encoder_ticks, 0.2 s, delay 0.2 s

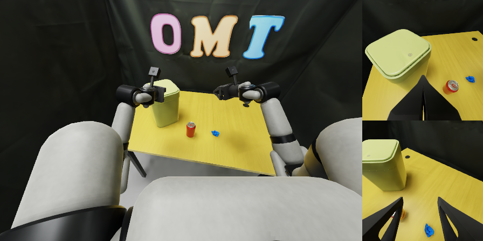R joints -8 26 2 -131 27 64 -14, 611 -151 361, 79 41 -47, 46 -89 0, 59. L joints -3 22 3 -140 32 71 2, 581 157 367, 84 -28 -47, -32 -95 0, 0. Torso joints 706. Base. Camera 64 58 692, 70 0 -72, 0 -100 1
1959,2349,2068,557,2359,2772,1893,59,2014,2300,2085,455,2413,2859,2066,0,706,0,0,2048

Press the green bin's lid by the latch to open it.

1959,2349,2068,557,2359,2773,1893,59,2013,2300,2085,455,2413,2859,2067,0,706,21,-1,2059
